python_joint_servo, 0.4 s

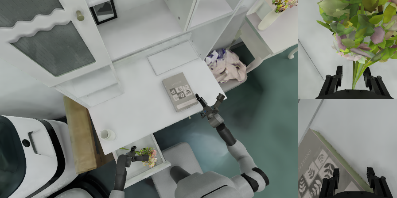R joints 2 28 -6 -115 88 10 -66, 500 -335 63, 76 -21 -62, -61 -56 -56, 49. L joints -23 59 56 -93 24 -5 -53, 350 261 -150, 13 -26 -96, -84 49 -24, 37. Camera 354 155 1200, 24 -12 -96, -42 -91 1
right.servo_j([0.028, 0.497, -0.112, -2.010, 1.538, 0.174, -1.150])
right.gripper.move(0.049)
left.servo_j([-0.409, 1.035, 0.981, -1.621, 0.425, -0.092, -0.923])
left.gripper.move(0.037)

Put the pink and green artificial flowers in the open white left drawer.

right.gripper.move(0.048)
left.servo_j([-0.405, 1.026, 0.991, -1.622, 0.447, -0.083, -0.917])
left.gripper.move(0.000)
